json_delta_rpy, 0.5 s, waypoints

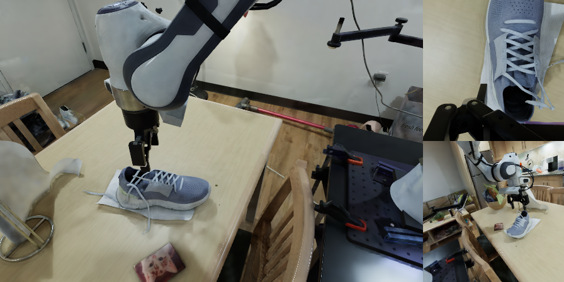R 638 144 168, -1 1 -100, -33 94 1, 88. Camera 329 485 606, 29 -69 -66, -92 -39 0

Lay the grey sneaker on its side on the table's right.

{"arm": {"position": {"x": -2.5, "y": 0.4, "z": -76.7}, "rotation": {"roll": -0.6, "pitch": 0.0, "yaw": 2.1}}}
